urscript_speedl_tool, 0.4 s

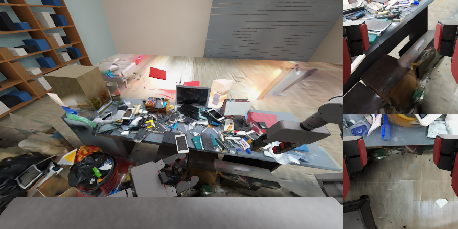R 566 637 403, 5 97 24, 98 0 -20, 106. L 85 626 282, 82 33 47, 43 21 -88, 106. Base. Camera 756, 0 66 75, 100 0 0

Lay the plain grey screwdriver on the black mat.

speedl(in_tool([0.000, 0.000, 0.000, 0.00, 0.00, 0.00]), a=5) # right
rq_move(0) # right
speedl(in_tool([0.000, 0.000, 0.000, 0.00, 0.00, 0.00]), a=5) # left
rq_move(0) # left
set_base([0.042, 0.029, 0.050])
